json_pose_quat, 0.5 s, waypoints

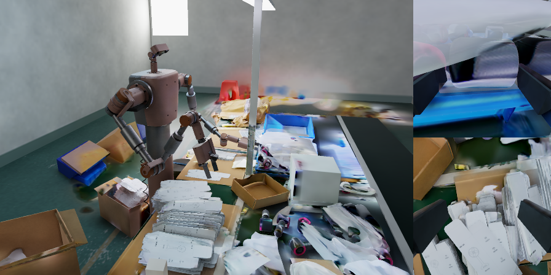R 505 -386 230, 34 -2 -94, -7 -100 -1, 78. L 611 385 79, 98 -5 -17, -4 -100 3, 78. Camera 944 -1676 907, -32 88 -34, 94 34 0
{"right": {"position": [0.505, -0.386, 0.230], "rotation": [0.003, 0.985, -0.035, 0.172], "gripper": 0.078}, "left": {"position": [0.611, 0.385, 0.079], "rotation": [0.026, 0.766, -0.005, 0.642], "gripper": 0.078}}

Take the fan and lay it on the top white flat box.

{"right": {"position": [0.505, -0.387, 0.230], "rotation": [0.003, 0.984, -0.036, 0.172]}, "left": {"position": [0.614, 0.383, 0.080], "rotation": [0.023, 0.766, -0.009, 0.642], "gripper": 0.018}}
